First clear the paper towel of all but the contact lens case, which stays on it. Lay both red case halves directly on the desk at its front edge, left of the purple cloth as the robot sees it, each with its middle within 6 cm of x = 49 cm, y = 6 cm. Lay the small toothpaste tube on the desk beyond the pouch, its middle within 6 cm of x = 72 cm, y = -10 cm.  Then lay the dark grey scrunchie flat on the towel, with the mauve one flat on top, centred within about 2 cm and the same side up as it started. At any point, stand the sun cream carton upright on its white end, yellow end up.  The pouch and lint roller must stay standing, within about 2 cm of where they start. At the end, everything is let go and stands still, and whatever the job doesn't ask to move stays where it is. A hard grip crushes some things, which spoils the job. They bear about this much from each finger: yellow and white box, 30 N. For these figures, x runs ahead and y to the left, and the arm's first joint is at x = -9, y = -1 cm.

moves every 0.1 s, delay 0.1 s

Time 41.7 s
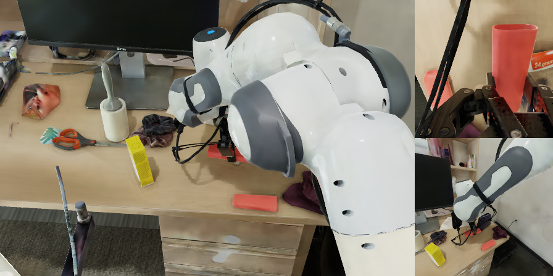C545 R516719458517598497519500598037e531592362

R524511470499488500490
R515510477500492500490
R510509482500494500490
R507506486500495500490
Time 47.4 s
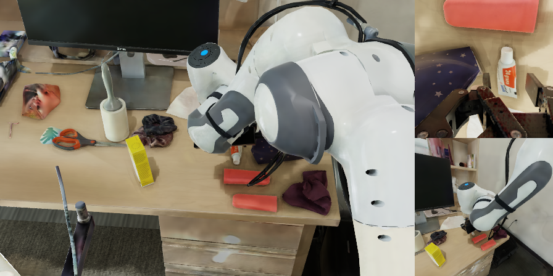C545 R516717467523595523403521510046e539589363

R498504505
R499503503
hold
hold
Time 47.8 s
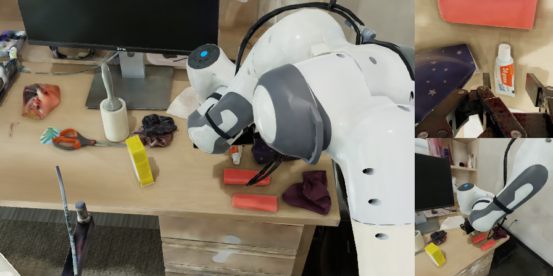C545 R515718469522595524403521509046e538590363

hold
R500498499
R500498498
R500499498
R500499498
R500499498
R500499498
R500499498
R502507500500497502500
R504515502500494505500
R505522503500494505500
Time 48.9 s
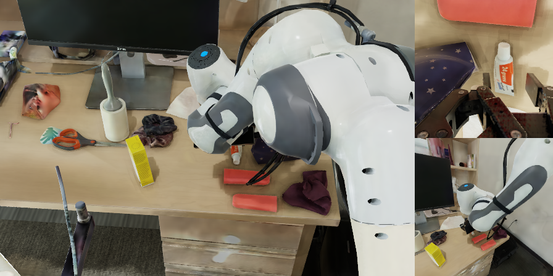C545 R515719469521595524402520508046e539591364

R506527503499495505500
R504526502499497503500
R501522501
R498517502
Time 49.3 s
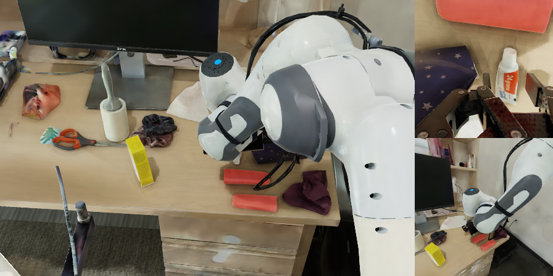C545 R517725470517595525401517503046e541593366

R497513504
R498510505
R499509506
R499507505
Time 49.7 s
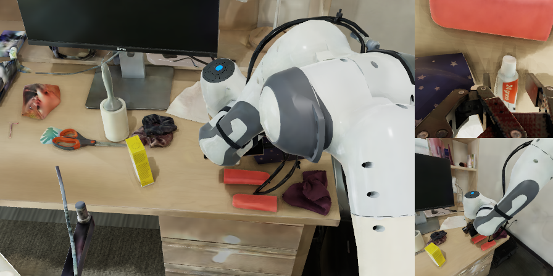C545 R517728469516596524401516503046e541595367

R499506505
R499504505
R500504505
R500504505501500500460
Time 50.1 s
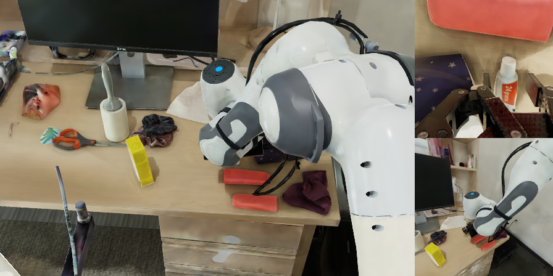C545 R517729469516596524401516502046e541596368

R500504504501500500460
R500504504501500500460
R500503503501501500467
R501501503500501500476
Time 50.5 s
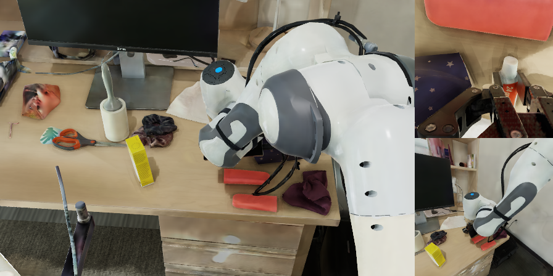C545 R517729470516596525401516502022e541596368

R501501501500501500479
R501501500500501500479
R501501499500501500479
R501501499
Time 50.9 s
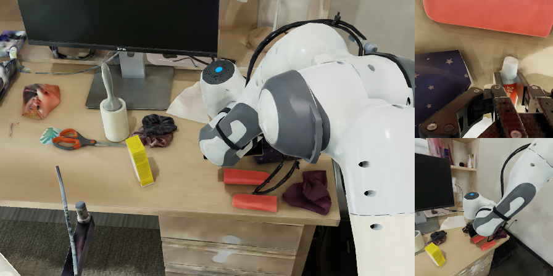C545 R517729471516595525401516502021e541597368

R501501499
R501501499
hold
hold
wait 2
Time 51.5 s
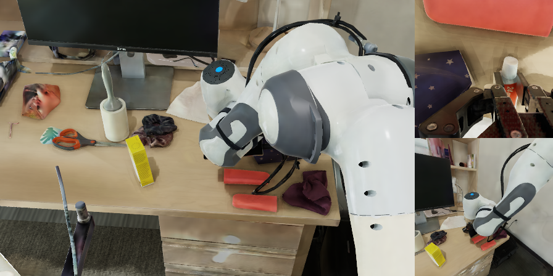C545 R517729471516595525401516503021e541597368

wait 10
R499492498
R499484497
R498471503
R498458508500502500490
R497451524499505500490
R497449538499507500490
R501457553498510500490
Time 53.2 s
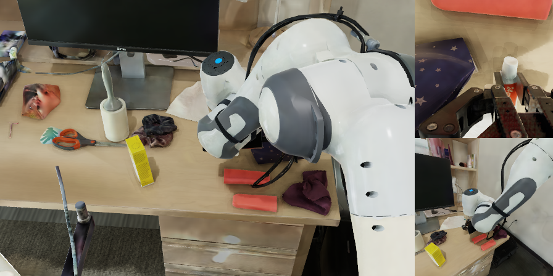C545 R517723475517595526401516507021e541596368

R507467563498511501490
R527483563498514501490
R545495560498515502490
R559504547499515502490
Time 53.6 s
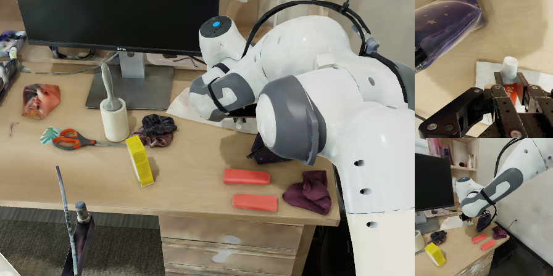C545 R522714489521595523404517520021e541602371

R565506537499514502490
R558505526499512501490
R549502519499509501490
R535501514499507501490
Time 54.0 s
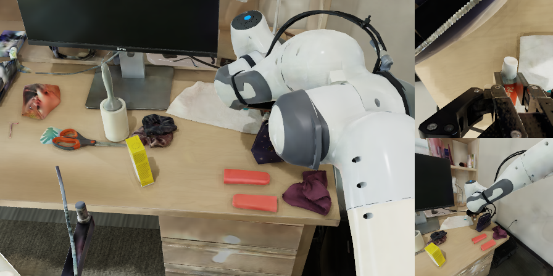C545 R541719498524595519408517534020e547612376

R527501511499505501490
R520502509499503501490
R515503508
R510503507
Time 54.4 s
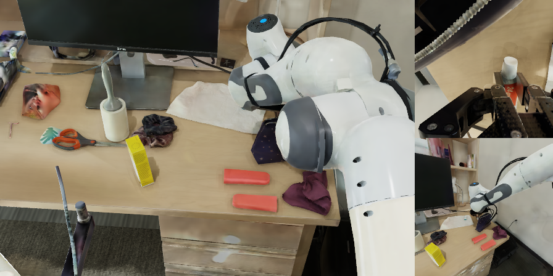C545 R550723500526595518410517539020e550617377

R507503507
R504501507
R502499507
R502497507
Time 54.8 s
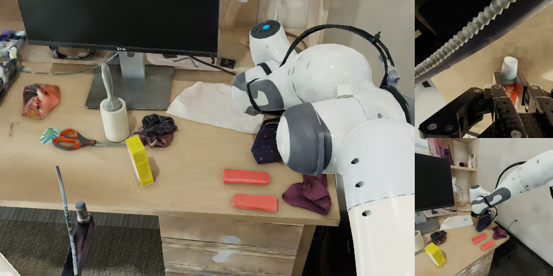C545 R552727500526595517410518540020e551620378

R501495508
R501494508
R501493508
R501492507
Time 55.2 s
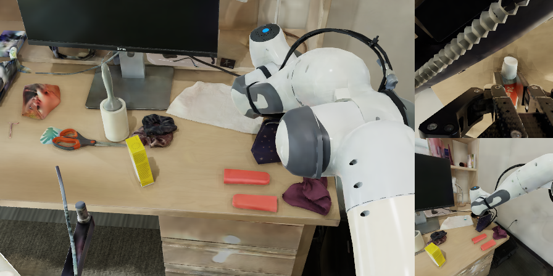C545 R552729500526595517410518540020e551622378

R501491507
R501491506
R501491506
R502491506
R502492505
